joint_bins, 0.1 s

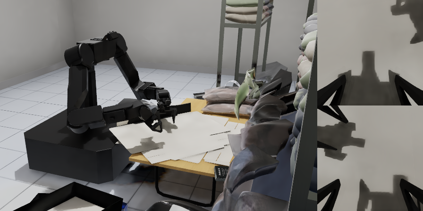R joints -21 36 30 -98 -52 18 64, 423 -149 83, 31 53 -79, 76 -64 -13, 99. L joints 24 -14 -38 90 30 -19 -63, 434 0 50, 34 -53 -78, -83 -55 1, 79. Camera 1005 -1658 793, -33 88 -34, 94 35 0

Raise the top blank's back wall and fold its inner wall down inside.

122 128 129 140 126 136 128 255 126 129 127 129 126 129 129 204
